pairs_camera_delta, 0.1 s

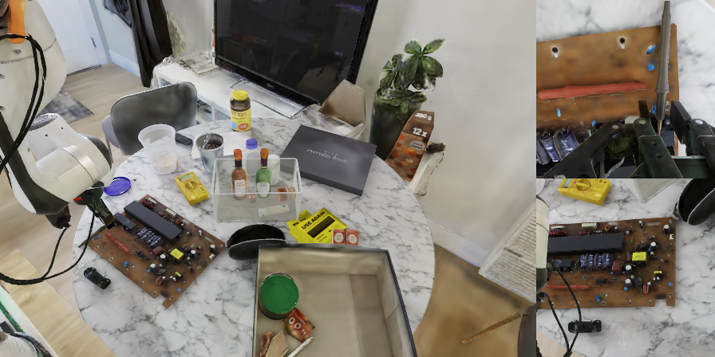R -453 122 895, 3 70 72, -74 -47 49, 26. Camera 745, 3 -73 -68

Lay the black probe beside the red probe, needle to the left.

position x=-2 y=+1 z=+3 rotation rx=+0.3 ry=-0.4 rz=+0.5
